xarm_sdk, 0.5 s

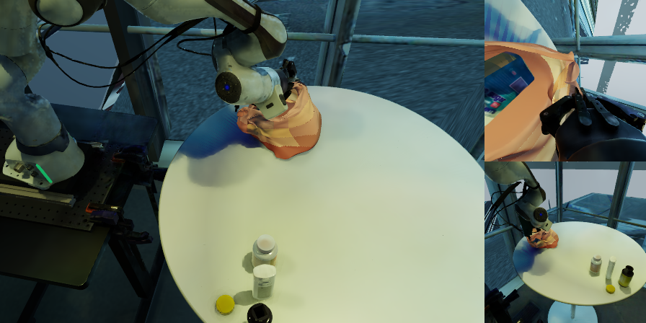R 643 324 123, 42 77 -49, 13 48 87, 7. Camera 655 -604 862, -11 63 -77, 98 18 0
arm.set_servo_cartesian([643.3, 324.4, 122.7, 119.3, 5.9, 154.7])
arm.set_gripper_position(72)

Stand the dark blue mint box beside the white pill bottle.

arm.set_servo_cartesian([643.5, 324.3, 122.8, 119.1, 5.6, 154.3])
arm.set_gripper_position(480)
